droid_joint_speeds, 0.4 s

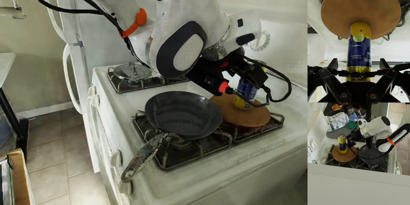R joints -5 15 -8 -124 -2 189 1, 725 -149 145, 75 -16 -64, 20 98 -1, 84. Camera 226 -367 353, 51 67 -53, 81 -59 3

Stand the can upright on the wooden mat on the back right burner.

[0.29, -0.22, -0.30, -0.12, -0.08, -0.11, 0.06, 0.00]
